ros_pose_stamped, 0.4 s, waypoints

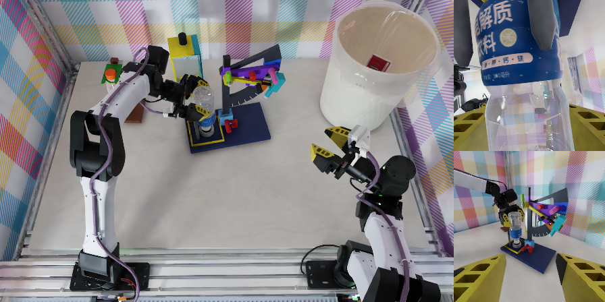R 268 -231 244, 69 72 4, 73 -69 0, 54. L 450 52 163, -2 -88 -47, 99 -8 11, 62. Camera -166 -6 948, 50 1 -87, -1 -100 -1
right_pose: {position: {x: 0.2685, y: -0.2312, z: 0.2438}, orientation: {x: -0.638, y: -0.273, z: -0.661, w: 0.285}}
right_gripper: {position: 0.0539}
left_pose: {position: {x: 0.4497, y: 0.0520, z: 0.1626}, orientation: {x: 0.648, y: 0.562, z: -0.344, w: 0.383}}
left_gripper: {position: 0.0616}

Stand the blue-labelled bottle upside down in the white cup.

right_pose: {position: {x: 0.2678, y: -0.2308, z: 0.2460}, orientation: {x: -0.639, y: -0.271, z: -0.662, w: 0.283}}
right_gripper: {position: 0.0540}
left_pose: {position: {x: 0.4496, y: 0.0515, z: 0.1607}, orientation: {x: 0.649, y: 0.560, z: -0.347, w: 0.381}}
left_gripper: {position: 0.0563}
